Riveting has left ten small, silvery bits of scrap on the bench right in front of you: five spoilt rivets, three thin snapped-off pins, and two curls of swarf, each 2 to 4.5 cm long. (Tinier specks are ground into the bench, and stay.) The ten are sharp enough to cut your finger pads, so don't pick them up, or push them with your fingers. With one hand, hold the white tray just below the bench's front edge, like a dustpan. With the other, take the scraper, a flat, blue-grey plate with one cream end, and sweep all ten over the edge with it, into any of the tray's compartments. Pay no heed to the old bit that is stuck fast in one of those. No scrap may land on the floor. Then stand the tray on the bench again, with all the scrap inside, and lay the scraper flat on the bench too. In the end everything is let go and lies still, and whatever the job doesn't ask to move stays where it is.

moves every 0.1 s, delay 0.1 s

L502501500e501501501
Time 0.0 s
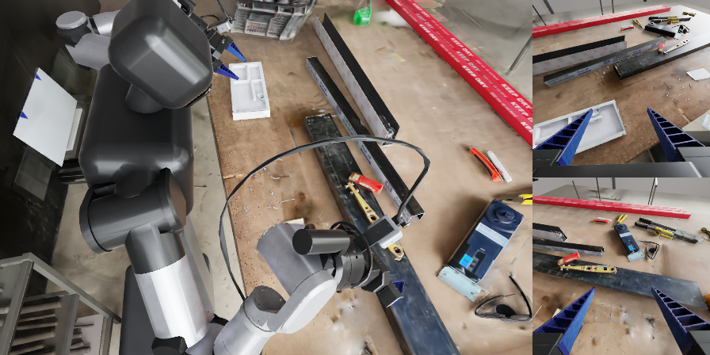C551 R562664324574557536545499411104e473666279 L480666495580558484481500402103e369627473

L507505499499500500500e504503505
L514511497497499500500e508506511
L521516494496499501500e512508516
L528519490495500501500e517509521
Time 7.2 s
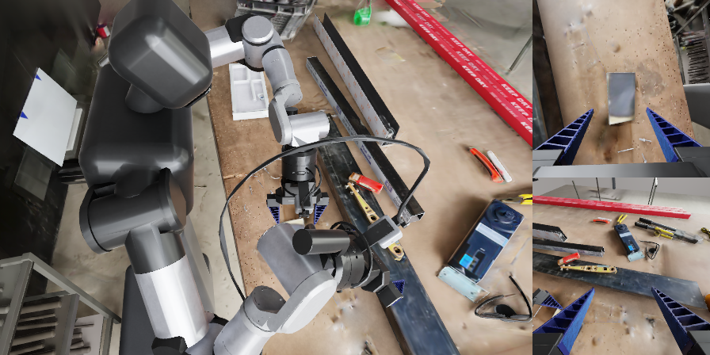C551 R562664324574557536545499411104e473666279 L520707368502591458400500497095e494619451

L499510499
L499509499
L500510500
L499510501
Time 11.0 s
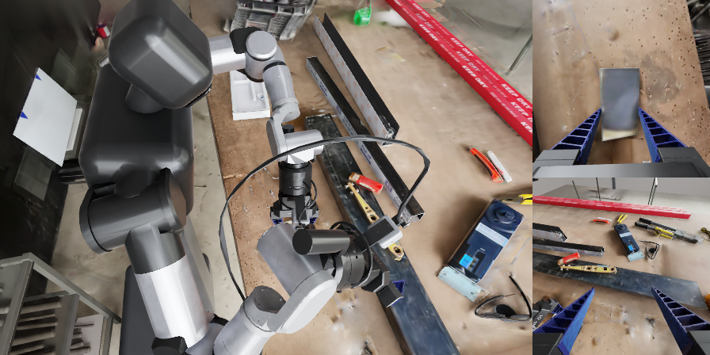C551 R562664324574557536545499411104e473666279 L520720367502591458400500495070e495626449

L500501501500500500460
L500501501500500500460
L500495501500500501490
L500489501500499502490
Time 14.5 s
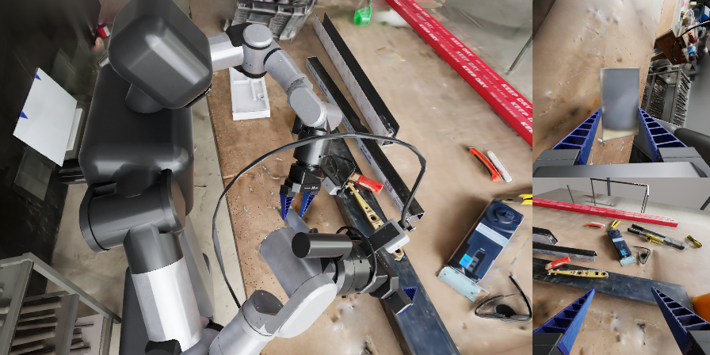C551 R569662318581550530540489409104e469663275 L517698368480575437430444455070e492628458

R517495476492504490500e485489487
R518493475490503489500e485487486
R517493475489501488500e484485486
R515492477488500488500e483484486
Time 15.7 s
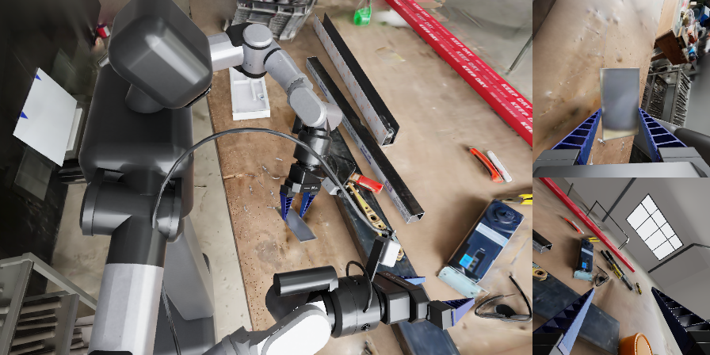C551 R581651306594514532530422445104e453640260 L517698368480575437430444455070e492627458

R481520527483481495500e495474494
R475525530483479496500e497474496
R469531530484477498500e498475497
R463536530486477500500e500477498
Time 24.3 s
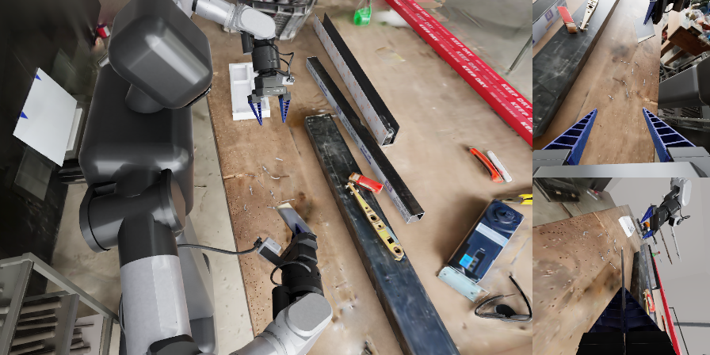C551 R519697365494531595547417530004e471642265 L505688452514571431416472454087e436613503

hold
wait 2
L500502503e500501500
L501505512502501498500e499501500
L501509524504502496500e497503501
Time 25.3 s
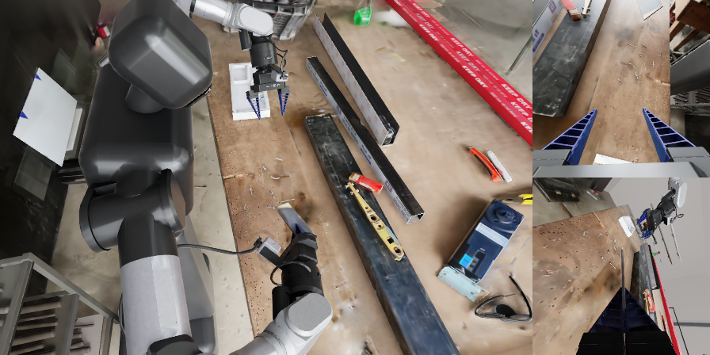C551 R519697365494531595547417530004e471642265 L504694469516577438410486459087e434614503

L483520568513507495500e491505501
L476519571513507496500e491505501
L470516571513507497500e490504501
L463514569513507500500e489503501
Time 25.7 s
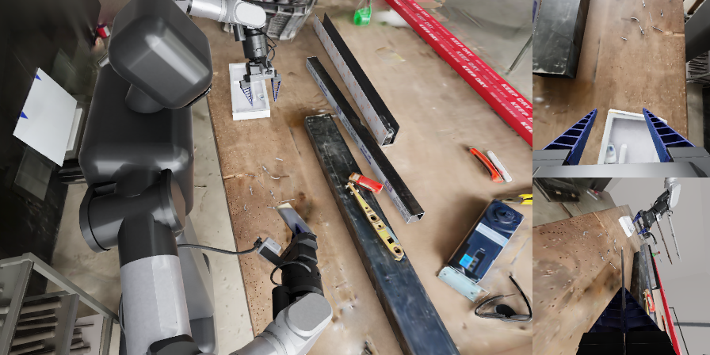C551 R519697365494531595547417530004e471642265 L494703500515587453404501471087e430616504

L458510566512507501500e490503501
L456507560511507502500e490502500
L455505553510506503500e491501500
L458502544508505503500e492501500
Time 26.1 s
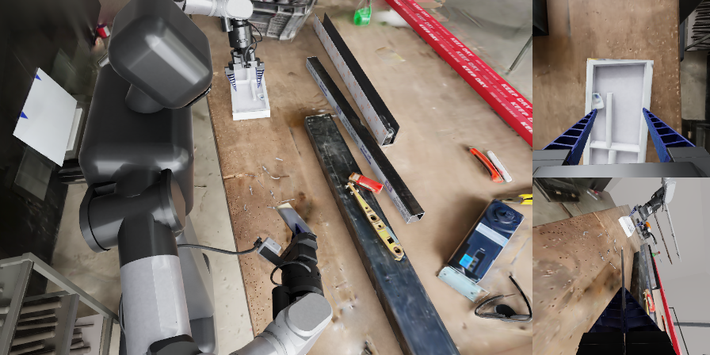C551 R519697365494531595547417530004e471642265 L479706522509593465402503482087e426617504

L463499535506504503500e494501500
L472498525504503503500e496501500
L483499515502501502500e499501500
L494500506e500501500
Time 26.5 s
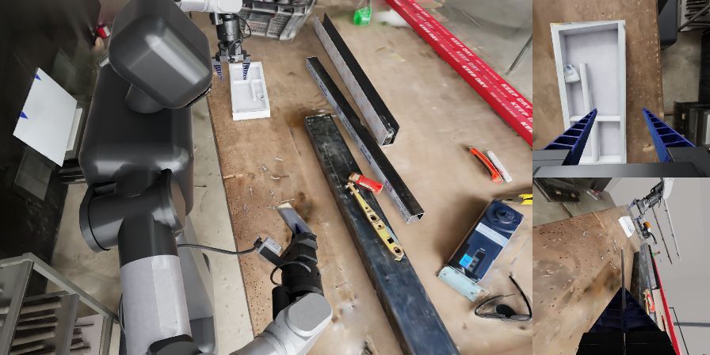C551 R519697365494531595547417530004e471642265 L465706535503596473401500489087e424617504

L498501501
hold
hold
hold
L499507501500500500483
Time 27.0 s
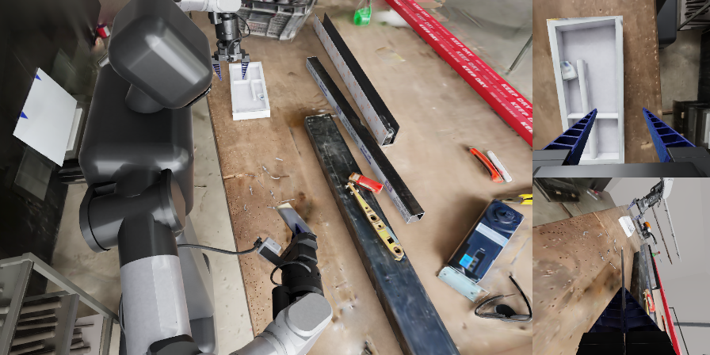C551 R519697365494531595547417530004e471642265 L465706536503596473401500489087e424618504

L499512502500500500483
L500509501500500500490
L501508501500500500481
L500511502500500500482
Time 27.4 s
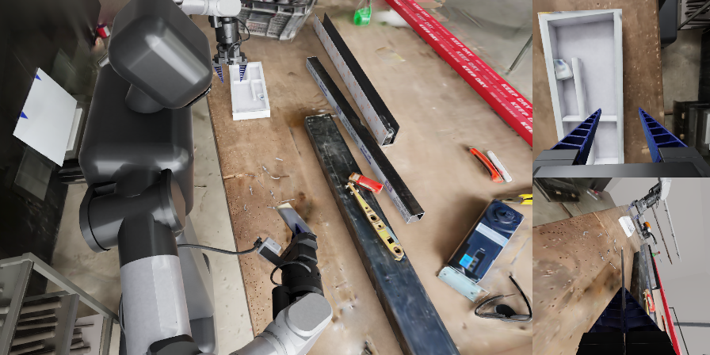C551 R519697365494531595547417530004e471642265 L465709536503596473401500489067e424620504

L500509501500500500489
L500508502500500500481
L500512503500500499482
L500509501500500500489e504502500
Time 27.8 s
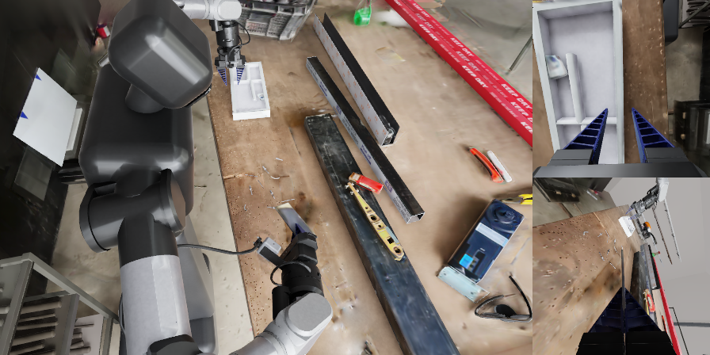C551 R519697365494531595547417530004e471642265 L465713537503596473401500489042e425623505

L500502501500500500462e504496500
L500498502501500500463
L500500502500500500478
L500500501500500500487
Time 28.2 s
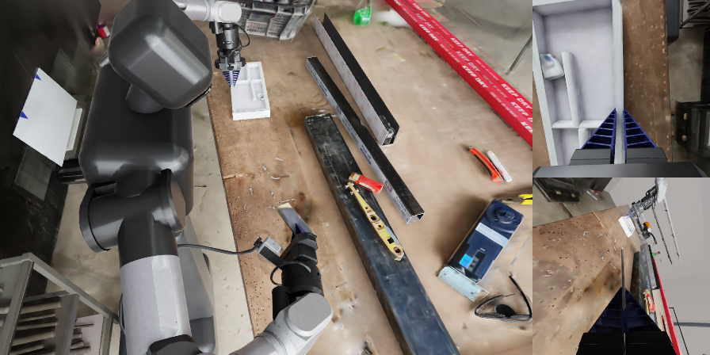C551 R519697365494531595547417530004e471642265 L464715537503596472401500489014e426624505

L500500501500499500487
L500500501501500500487
L498500495500499500490
L496500489
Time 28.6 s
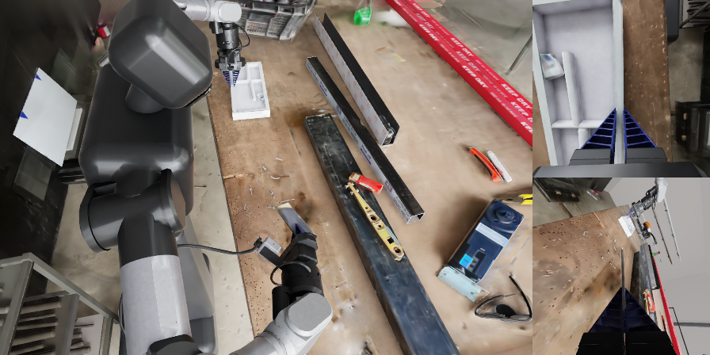C551 R519697365494531595547417530004e471642265 L464715537503596473401500488014e425622504

L495500484
L495500483500500500490
L495500484500499500490
L495500486
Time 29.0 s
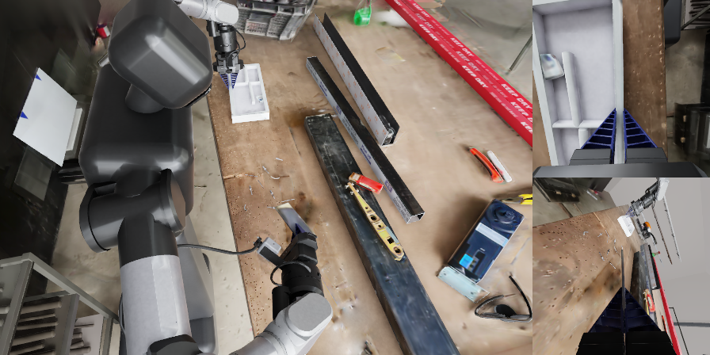C551 R519697365494531595547417530004e471642265 L463715531505596473401501486014e423614504

L495500486
L495500484499499501490
L494500484
L494500485
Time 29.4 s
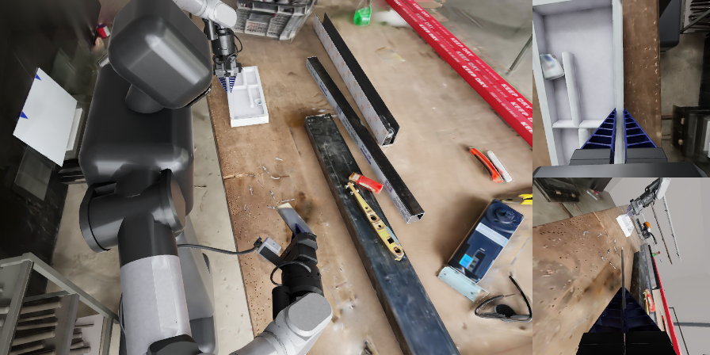C551 R519697365494531595547417530004e471642265 L461715525505596473401501485014e425606502

L494500485500499501490
L494500486
L494500486
L495500485499499500490
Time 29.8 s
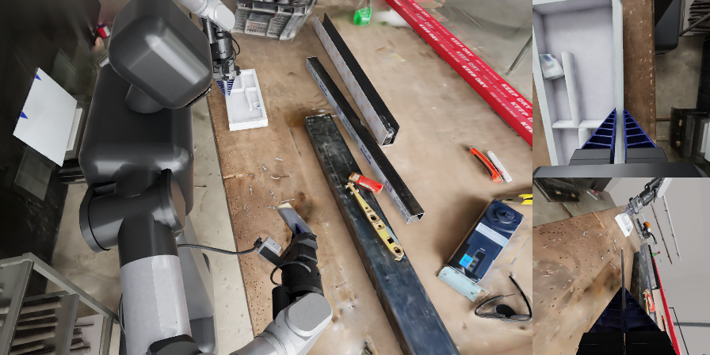C551 R519697365494531595547417530004e471642265 L460715521504596474401500484014e428600500

L495500483
L495500483
L495500483499499500490
L496500485
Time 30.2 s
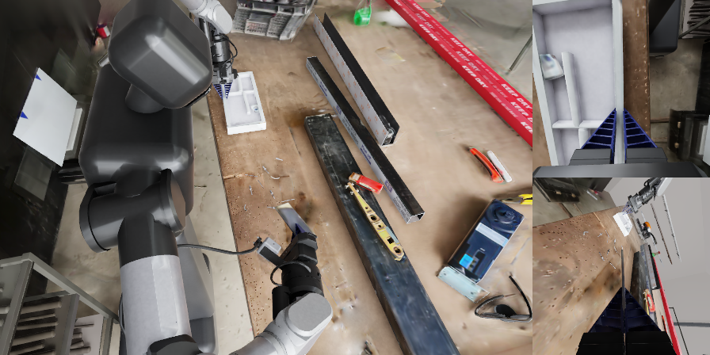C551 R519697365494531595547417530004e471642265 L458715515505596474402501482014e430595498

L495500484499499501490
L495500483
L495500482499499500490
L495500483
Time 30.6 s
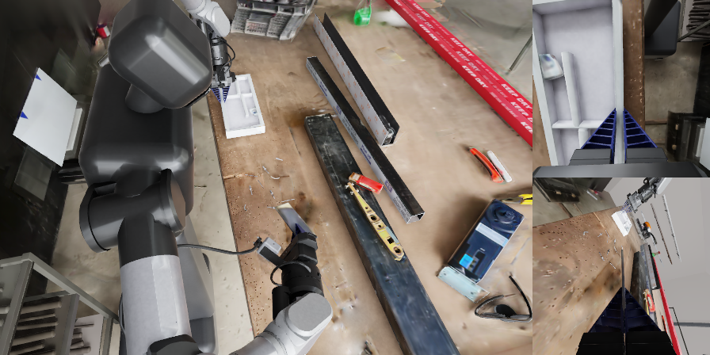C551 R519697365494531595547417530004e471642265 L456715510505596474402500481014e431592496

L495499482499499500490
L496499484
L497500485499499500490
L497500486
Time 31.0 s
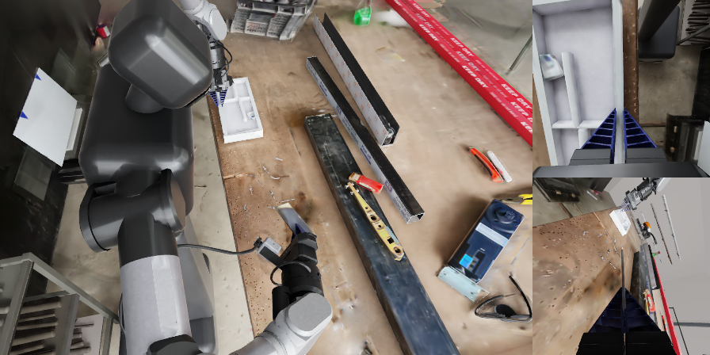C551 R519697365494531595547417530004e471642265 L454715504506596474402500479014e431588494

L496499484499499500490
L496499485
L497500487499499500490
L498500489
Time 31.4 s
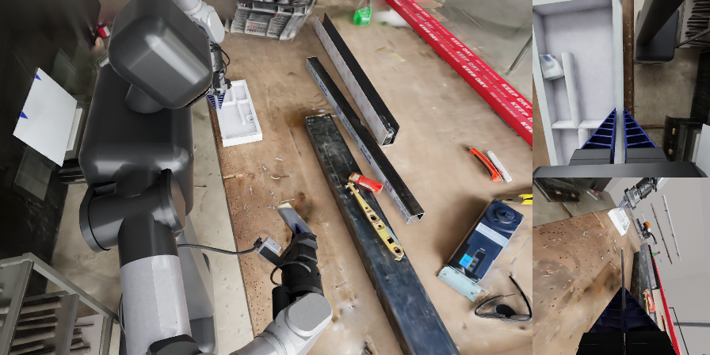C551 R519697365494531595547417530004e471642265 L453715500506596474402500478014e431586493

L498499489
L498499489499499500490
L499499494500499500514
L500499498500500500514
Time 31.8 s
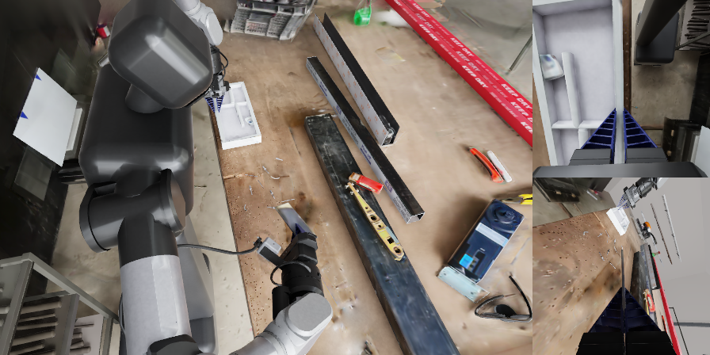C551 R519697365494531595547417530004e471642265 L452715497506596473403500477014e431585492

L501500499500500500511
hold
hold
hold
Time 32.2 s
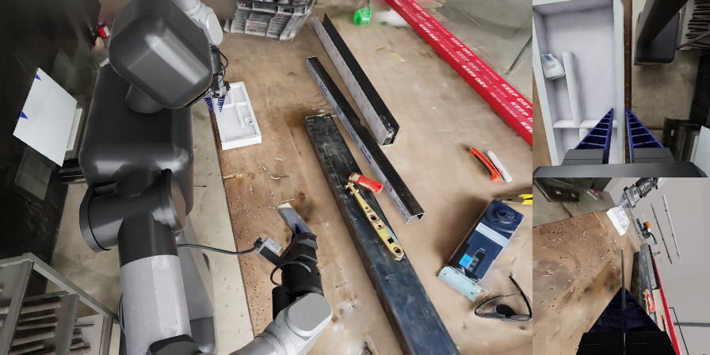C551 R519697365494531595547417530004e471642265 L452715496507596474403500477026e430587493

hold
L500500499492500498500
L500499498485500497500
L501500504484499496500
L502500504484499495500
L502500504484499496500
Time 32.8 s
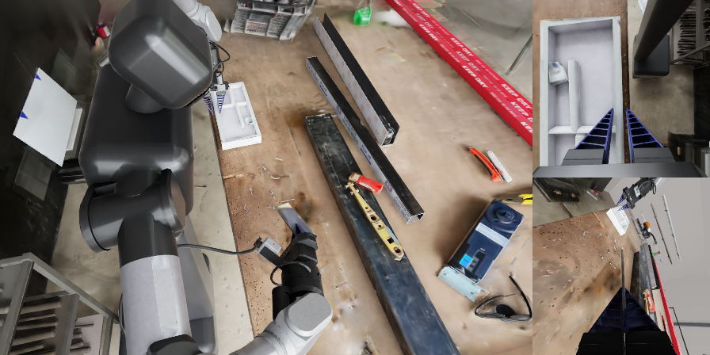C551 R519697365494531595547417530004e471642265 L452714494511586451403500478026e426596498

L502500504485499496500
L503500504485499495500
L502499503484499495500
L502499504484500495500
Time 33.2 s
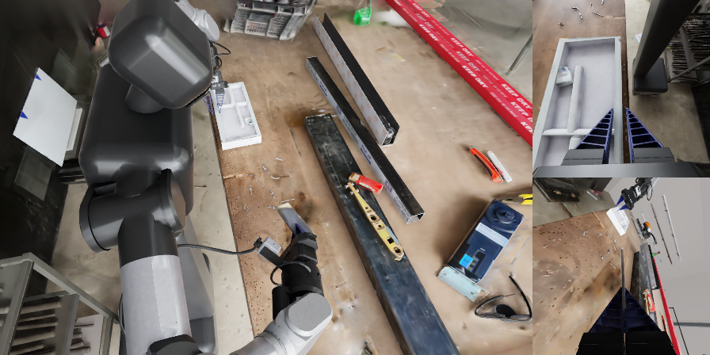C551 R519697365494531595547417530004e471642265 L452714494516571431403499477026e422612503

L503500504484500495500
L504501505492499497474
L504501505499499499474
L502499503501500500486
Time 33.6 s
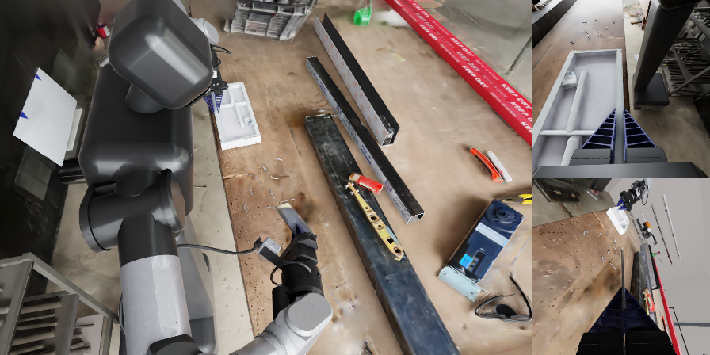C551 R519697365494531595547417530004e471642265 L452714494518560422403500477014e421626504

L502499502500500500487
L502499501500500500487
L502493501
L501488500
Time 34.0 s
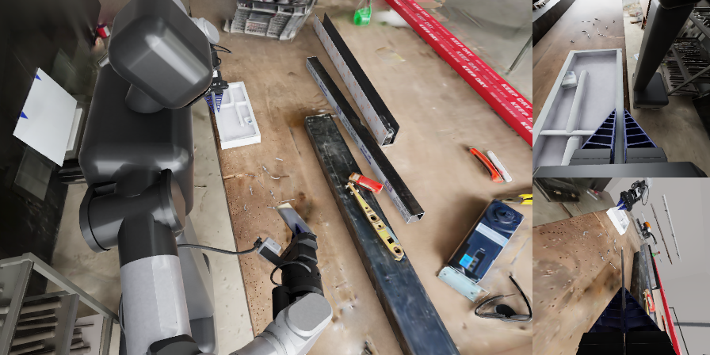C551 R519697365494531595547417530004e471642265 L452714495518560422403499477014e421625504

L501489500
L501489499
L501486499
L501488499
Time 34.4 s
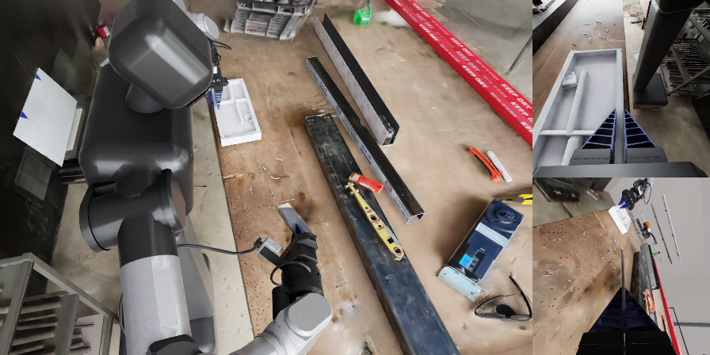C551 R519697365494531595547417530004e471642265 L452709495518561423403499477014e421621504

L500495498
L500498499
hold
hold
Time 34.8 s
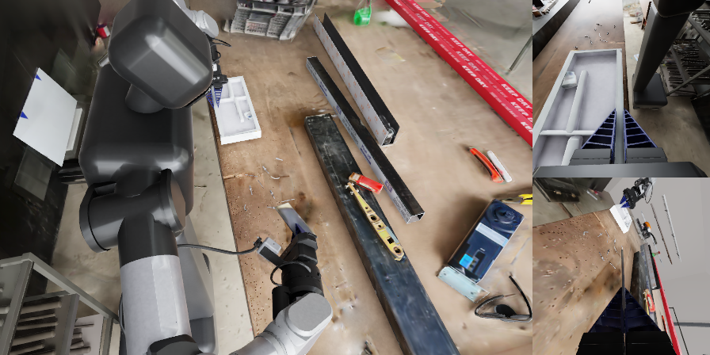C551 R519697365494531595547417530004e471642265 L452708495518561423403499477014e421619504

hold
hold
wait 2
L497500495
L493500490
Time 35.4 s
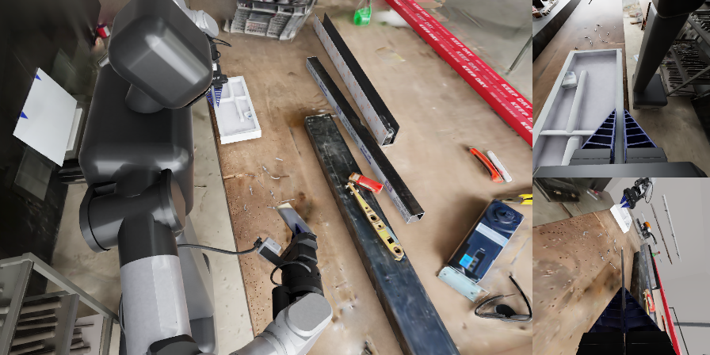C551 R519697365494531595547417530004e471642265 L452708495519560422403500477014e421618504

L489500488
L488500488
L488500488
L488500487
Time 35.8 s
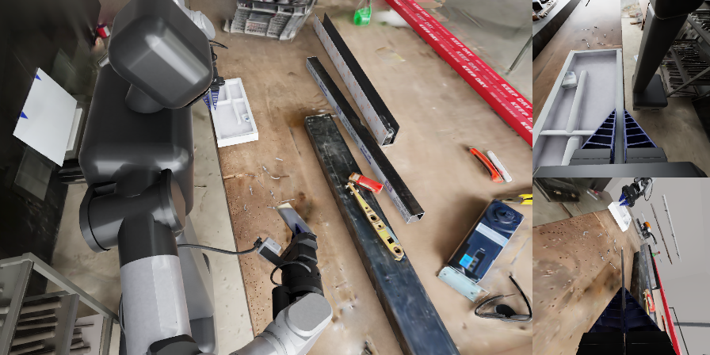C551 R519697365494531595547417530004e471642265 L449707491519560422403501477014e421614503

L489501488
L489500488
L489500488
L488500487
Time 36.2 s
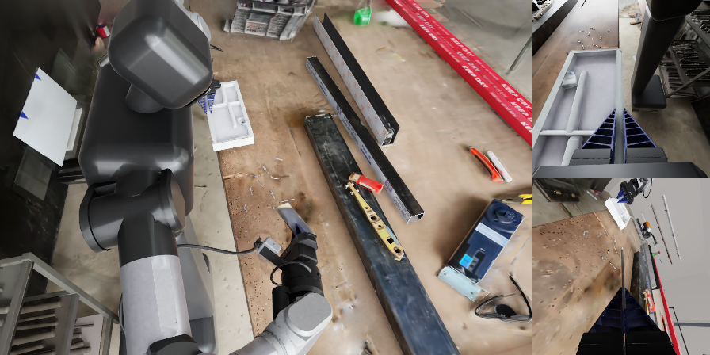C551 R519697365494531595547417530004e471642265 L446707486519560422403501477014e421610503

L488500487
L488500488
L488500488
L489500488
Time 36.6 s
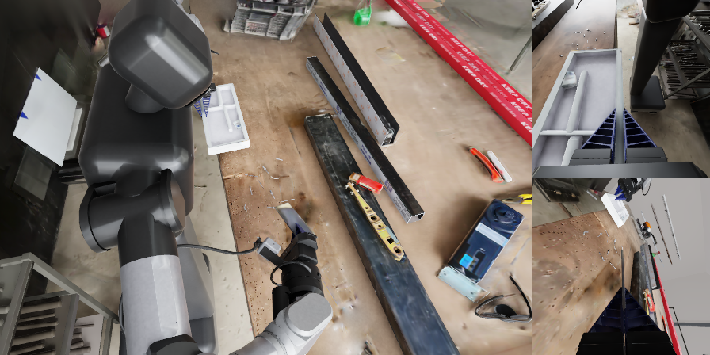C551 R519697365494531595547417530004e471642265 L442707481519560422403501477014e422606502

L488500488
L488500488
L488500487
L488500487
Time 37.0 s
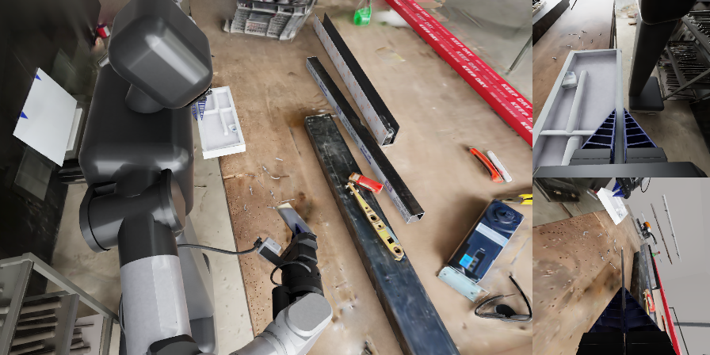C551 R519697365494531595547417530004e471642265 L438708476519560422403501477014e423604501

L488500487
L488500487
L489500488
L488500488
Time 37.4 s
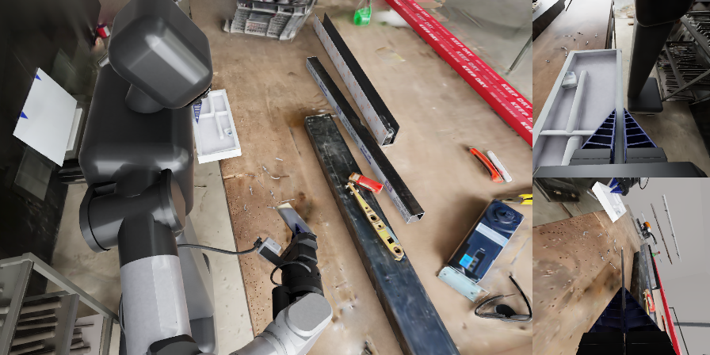C551 R519697365494531595547417530004e471642265 L435708472519560422403501477014e423602501

L488499488
L488499487
L488500487
L488500487
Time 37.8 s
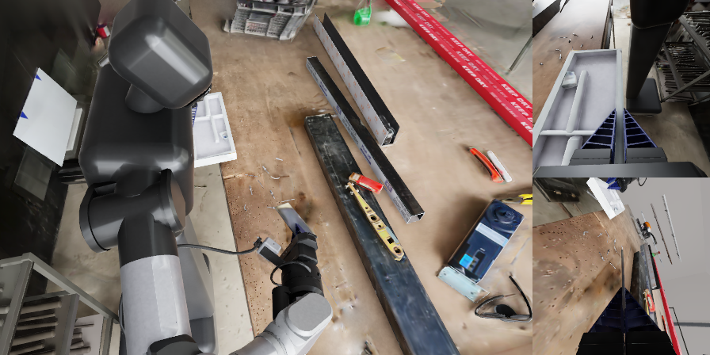C551 R519697365494531595547417530004e471642265 L431708467519560422403501477014e423601500

L488499487
L488499487
L488499487
L488499487
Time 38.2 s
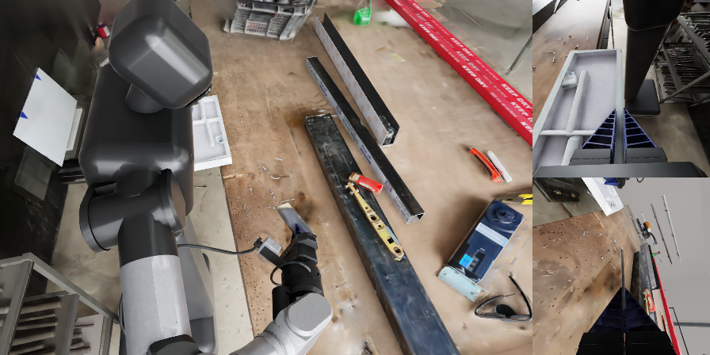C551 R519697365494531595547417530004e471642265 L428708463519560422403501477014e424600500

L488499487
L488499487
L488499487
L488499487
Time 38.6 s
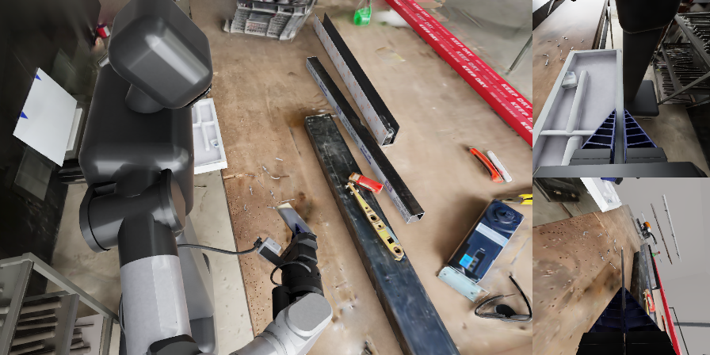C551 R519697365494531595547417530004e471642265 L424708458519560422403501477014e424600500

L488499487
L489502488
L489505488
L490506487
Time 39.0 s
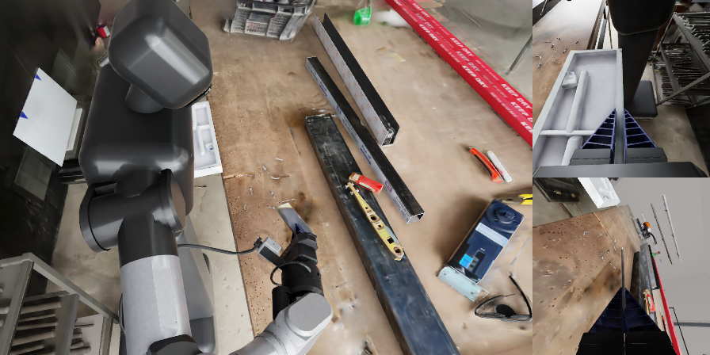C551 R519697365494531595547417530004e471642265 L421709455518561423403500477014e423600500

L489505487
L491504489
L494507493
L497511496
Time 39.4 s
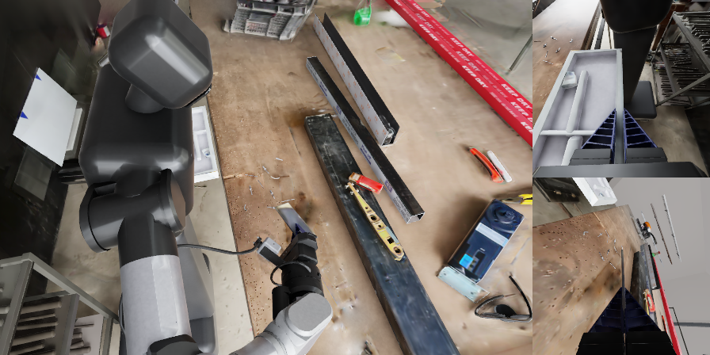C551 R519697365494531595547417530004e471642265 L418711451518561423403500477014e421603501

L497514498
L498515499
L499513499
L499513499
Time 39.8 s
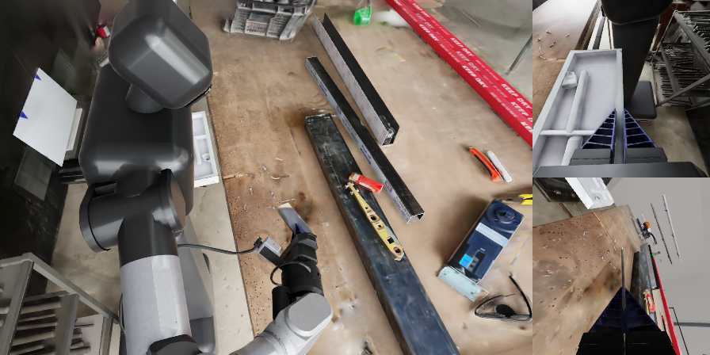C551 R519697365494531595547417530004e471642265 L417717450518560422403500477014e418608502

L499514499
L498515499
L499514499
L499514499
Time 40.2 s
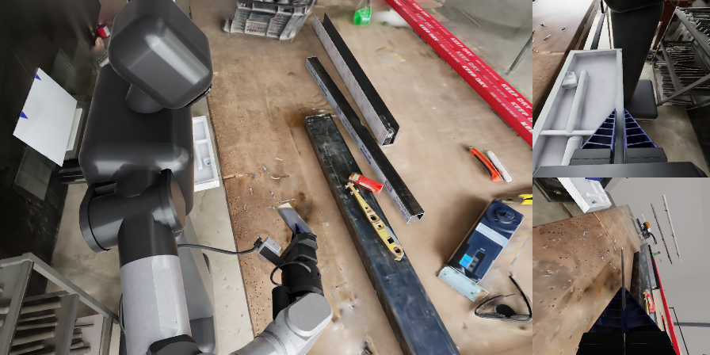C551 R519697365494531595547417530004e471642265 L417723450518560422403500477014e416613503

L499514499
L499514499
L499513499
L499511499
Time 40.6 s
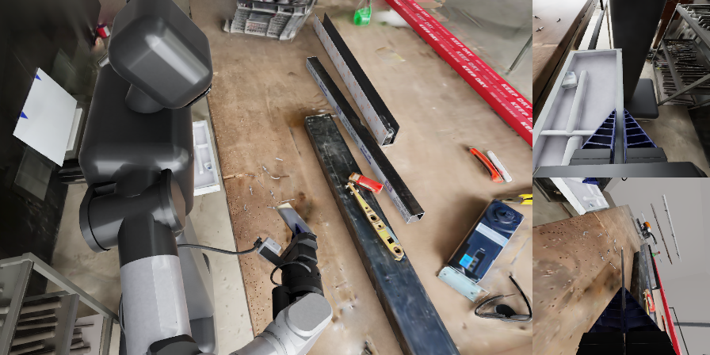C551 R519697365494531595547417530004e471642265 L417729450518560422403500477014e414619503

L499510499
L499509500
L499507500
L499507499
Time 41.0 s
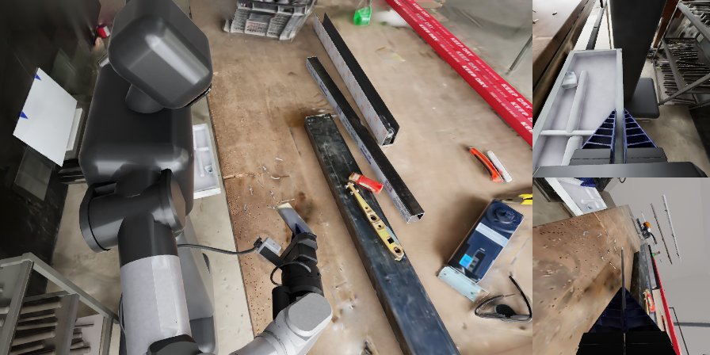C551 R519697365494531595547417530004e471642265 L417733451518561423403500477014e412622503

L499507498
L499506499
L498505499
L498505499
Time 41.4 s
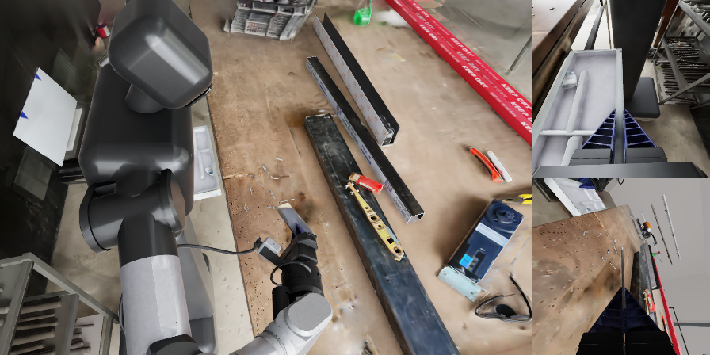C551 R519697365494531595547417530004e471642265 L417735450518560422403500477014e412624503

L499505499
L499504499
L499503498
L498503498
